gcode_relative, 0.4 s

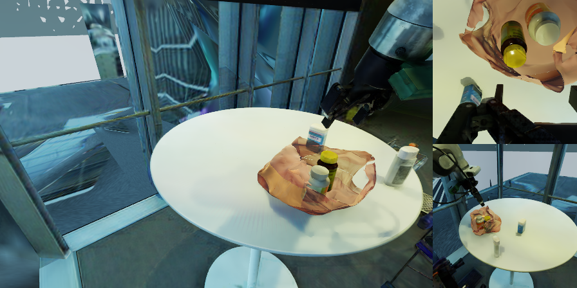R 503 102 214, 36 -12 -92, 34 94 1, 75. Camera 281 567 404, 75 -45 -48, -53 -85 -2

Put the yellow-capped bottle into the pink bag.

G91 G1 X0.9 Y-0.1 Z-1.2 A0.0 B0.0 C0.1 S87.6
